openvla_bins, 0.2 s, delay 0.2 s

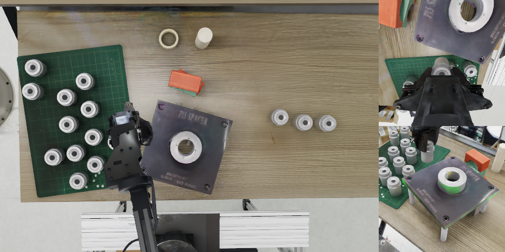R -102 7 731, -5 -3 100, 7 100 3, 30. Camera 866, 5 5 -100

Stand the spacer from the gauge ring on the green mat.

114 122 143 128 128 124 0
